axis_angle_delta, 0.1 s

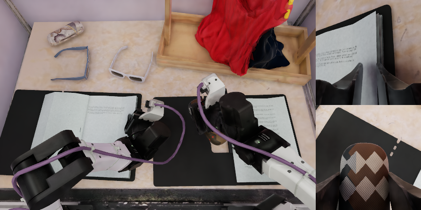R 296 -131 147, 71 41 -57, 50 -86 0, 61. L 325 93 37, 91 19 -37, -4 -85 -53, 19. Camera 3 -17 841, 41 3 -91, 1 -100 -3

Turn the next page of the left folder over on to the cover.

right position: 0.0 0.0 0.0; rotation: -0.26 -0.85 0.45 0.2; gripper: 2.0
left position: 0.6 0.7 0.4; rotation: 0.19 0.75 0.63 3.1; gripper: 1.9
